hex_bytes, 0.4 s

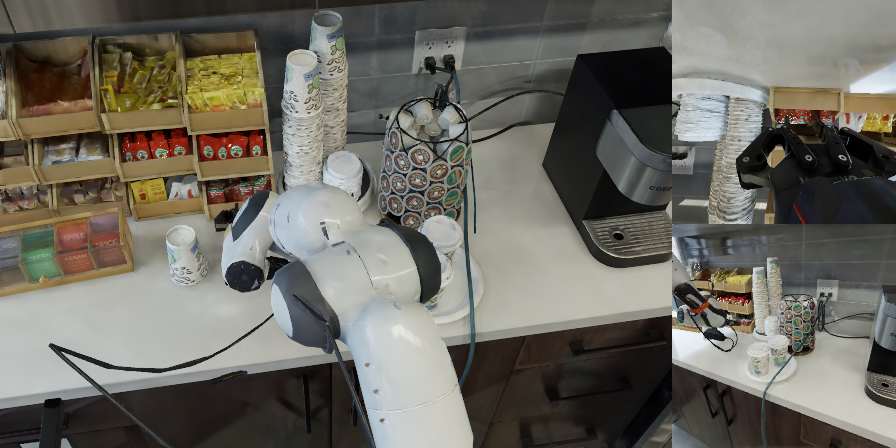R -190 1057 1002, -10 43 90, -99 3 -12, 46. Camera 1138, 0 74 67, 100 0 0

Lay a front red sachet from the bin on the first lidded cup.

8088087FD8037F87F17AD
